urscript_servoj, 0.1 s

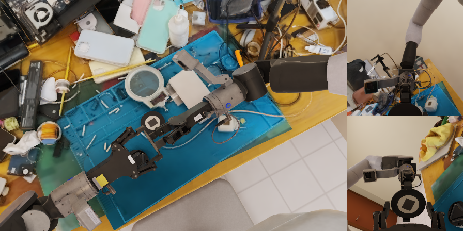R joints 67 52 -108 -92 109 13 55, 321 10 169, -13 99 1, 49 7 -87, 69. L joints -63 63 110 -103 -21 -49 -3, 318 33 172, 13 -99 0, -84 -11 -53, 65. Camera 158 52 810, 29 -15 -95, -45 -89 0
servoj([1.1718, 0.9163, -1.8916, -1.6120, 1.9077, 0.2212, 0.9680]) # right
rq_move(5) # right
servoj([-1.0985, 1.1034, 1.9169, -1.7913, -0.3662, -0.8560, -0.0440]) # left
rq_move(18) # left

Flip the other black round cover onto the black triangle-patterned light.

servoj([1.1713, 0.9097, -1.8894, -1.6127, 1.9108, 0.2189, 0.9631]) # right
rq_move(0) # right
rq_move(35) # left
